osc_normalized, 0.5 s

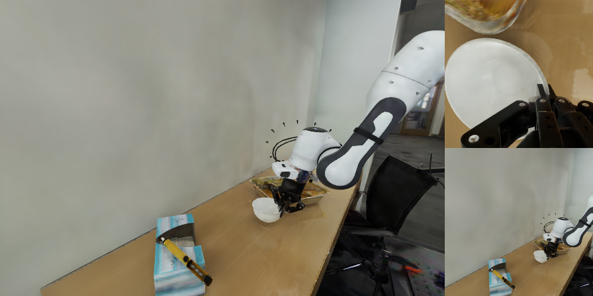R 551 9 65, 25 -5 -97, -96 16 -25, 5. Camera 380 676 475, 54 -81 -23, -83 -56 1

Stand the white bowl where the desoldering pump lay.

[-0.001, 0.001, -0.046, 0.000, 0.000, 0.000, 1.00]
